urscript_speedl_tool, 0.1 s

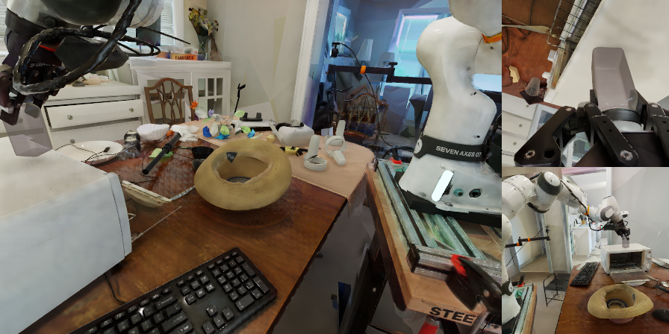R -389 123 431, -49 87 5, -5 3 -100, 42. Camera 414, 3 42 91, 100 -7 0

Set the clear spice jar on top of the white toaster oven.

speedl(in_tool([0.006, -0.004, -0.006, 0.00, 0.00, 0.00]), a=5)
rq_move(248)
